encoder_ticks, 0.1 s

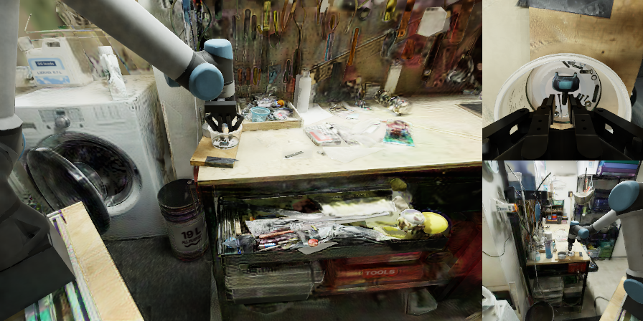R joints -195 -64 107 -137 -84 119, 610 8 48, 10 9 -99, -72 69 -1, 18. Camera 163 -582 414, 55 63 -54, 75 -67 -2
-167,1316,3268,492,1097,3406,18

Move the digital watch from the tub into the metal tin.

-167,1318,3270,488,1097,3406,17
